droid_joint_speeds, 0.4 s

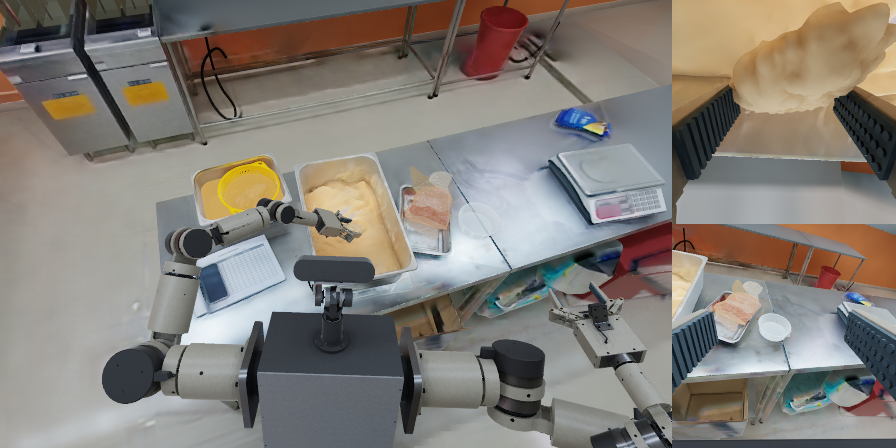R joints 158 27 136 119 117 -91 -151, 170 -523 442, 93 0 -36, 11 -96 26, 76. L joints -52 97 42 -56 16 -29 34, 519 -63 121, 32 -66 -68, 88 46 -3, 58. Camera -183 1 1189, 56 0 -83, 3 -100 2

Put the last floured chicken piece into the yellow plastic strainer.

[0.00, 0.00, 0.00, 0.00, 0.00, 0.00, 0.00, 0.00, -0.44, -0.33, 0.10, -0.20, -0.01, -0.33, -0.27, 0.30]
